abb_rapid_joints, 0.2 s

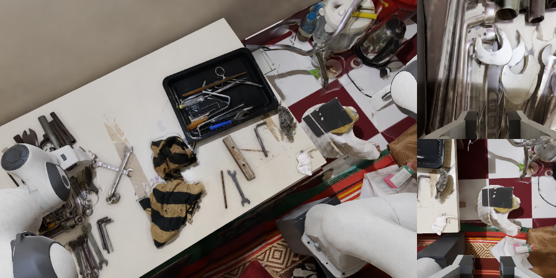R joints -22 -40 -27 -158 -20 119 15, 219 -573 297, -1 0 -100, -6 -100 0, 23. L joints -4 31 4 -126 -4 156 41, 545 329 40, -1 0 -100, 14 -99 0, 23. Camera 170 18 1015, 26 -15 -95, -50 -87 0
T_ROB_R: MoveAbsJ [-21.8,-39.5,-26.8,-158.0,-19.6,119.3,15.3], vmax, fine, tool0;
T_ROB_R: g_MoveTo 22.8;
T_ROB_L: MoveAbsJ [-3.5,30.8,3.8,-126.0,-4.4,156.1,40.7], vmax, fine, tool0;
T_ROB_L: g_MoveTo 23.0;

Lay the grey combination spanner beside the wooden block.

T_ROB_L: MoveAbsJ [-3.1,34.0,3.4,-123.9,-4.7,157.5,41.0], vmax, fine, tool0;
T_ROB_L: g_MoveTo 24.1;
